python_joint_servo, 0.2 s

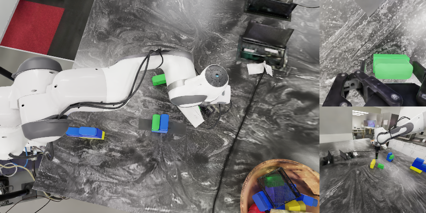R joints -7 31 6 -88 -4 118 -29, 694 -35 11, -1 -1 -100, -45 89 0, 88. Camera 496 -231 961, 4 22 -97, 98 -20 0
arm.servo_j([-0.127, 0.540, 0.097, -1.530, -0.062, 2.066, -0.505])
arm.gripper.move(0.088)

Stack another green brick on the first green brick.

arm.servo_j([-0.123, 0.520, 0.090, -1.562, -0.050, 2.088, -0.495])
